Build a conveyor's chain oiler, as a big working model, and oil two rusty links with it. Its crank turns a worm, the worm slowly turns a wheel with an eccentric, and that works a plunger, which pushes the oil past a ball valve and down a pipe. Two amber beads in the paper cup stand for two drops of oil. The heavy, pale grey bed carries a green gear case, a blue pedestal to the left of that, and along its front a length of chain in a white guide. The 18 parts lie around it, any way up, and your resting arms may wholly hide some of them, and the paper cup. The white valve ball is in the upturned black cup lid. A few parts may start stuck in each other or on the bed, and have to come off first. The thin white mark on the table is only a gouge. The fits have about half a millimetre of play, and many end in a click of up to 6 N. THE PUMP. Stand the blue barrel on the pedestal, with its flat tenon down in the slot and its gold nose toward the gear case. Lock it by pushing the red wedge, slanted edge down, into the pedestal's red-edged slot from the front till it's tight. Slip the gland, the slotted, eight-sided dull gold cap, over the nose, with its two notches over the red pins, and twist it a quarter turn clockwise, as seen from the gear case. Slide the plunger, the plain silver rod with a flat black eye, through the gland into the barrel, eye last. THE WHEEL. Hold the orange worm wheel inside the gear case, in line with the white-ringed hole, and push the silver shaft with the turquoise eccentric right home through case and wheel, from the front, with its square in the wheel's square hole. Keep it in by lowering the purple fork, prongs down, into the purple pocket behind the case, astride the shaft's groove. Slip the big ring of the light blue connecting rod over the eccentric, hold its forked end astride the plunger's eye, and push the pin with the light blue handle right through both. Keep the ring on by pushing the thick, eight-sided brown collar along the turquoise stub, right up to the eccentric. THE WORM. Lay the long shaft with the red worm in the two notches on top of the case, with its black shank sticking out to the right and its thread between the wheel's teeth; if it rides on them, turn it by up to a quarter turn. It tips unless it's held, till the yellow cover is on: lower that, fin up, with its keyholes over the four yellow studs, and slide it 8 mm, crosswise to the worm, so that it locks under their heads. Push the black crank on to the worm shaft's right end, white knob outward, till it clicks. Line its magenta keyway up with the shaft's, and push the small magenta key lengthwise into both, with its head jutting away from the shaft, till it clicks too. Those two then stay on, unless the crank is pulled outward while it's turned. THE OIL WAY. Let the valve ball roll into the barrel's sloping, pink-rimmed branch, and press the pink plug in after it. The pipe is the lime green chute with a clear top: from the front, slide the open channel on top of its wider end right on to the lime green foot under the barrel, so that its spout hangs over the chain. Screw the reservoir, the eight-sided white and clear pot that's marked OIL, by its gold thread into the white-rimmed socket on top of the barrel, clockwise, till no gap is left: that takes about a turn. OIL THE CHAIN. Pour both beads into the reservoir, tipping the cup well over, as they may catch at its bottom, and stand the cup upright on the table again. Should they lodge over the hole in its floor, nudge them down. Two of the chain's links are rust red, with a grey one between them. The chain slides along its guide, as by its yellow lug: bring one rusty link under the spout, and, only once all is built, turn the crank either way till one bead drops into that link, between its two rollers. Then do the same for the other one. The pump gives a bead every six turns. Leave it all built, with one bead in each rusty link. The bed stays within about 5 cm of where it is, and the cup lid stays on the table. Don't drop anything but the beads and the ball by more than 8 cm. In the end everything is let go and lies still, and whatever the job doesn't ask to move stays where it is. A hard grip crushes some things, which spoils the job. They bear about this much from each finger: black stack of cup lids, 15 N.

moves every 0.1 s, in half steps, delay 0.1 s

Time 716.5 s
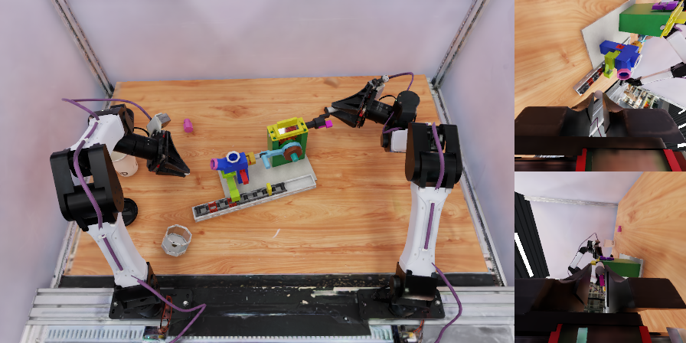C559 R548703423411496545499600506025 L447711377577563509563422504017

L561448502477500471490
L557452505481500473490
L548456504482500476490
L543460501482500479490
L536462502485500482490
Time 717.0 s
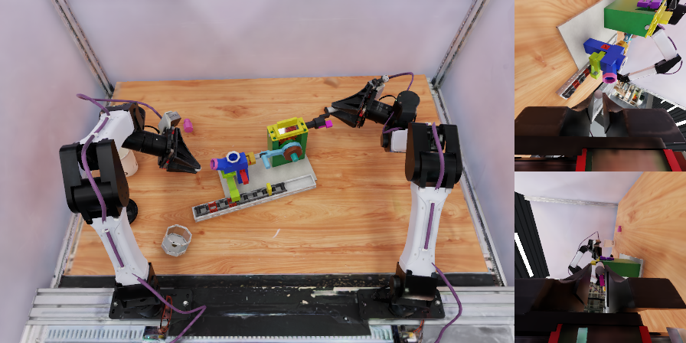C559 R548703423411496545499600506025 L455708378584554504554416509017

L534468501487498486490
L532474500488498489490
L533478503492498491490
L530480503492500491490
L524482502493500492490
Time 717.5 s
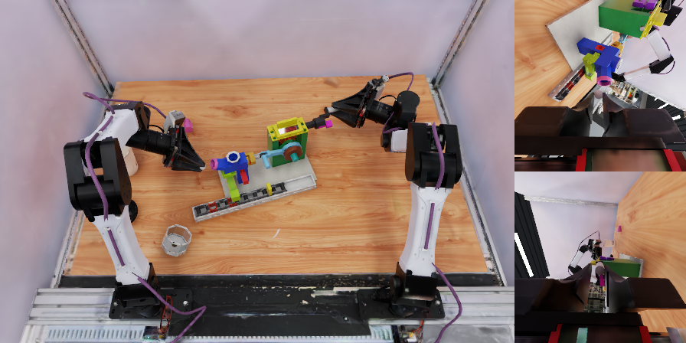C559 R548703423411496545499600506025 L458707378586551502551415512017

L519480499493500492490
L516480500493498492490
L516480500493498492490
L516480500493500492490
L515482497495500493490
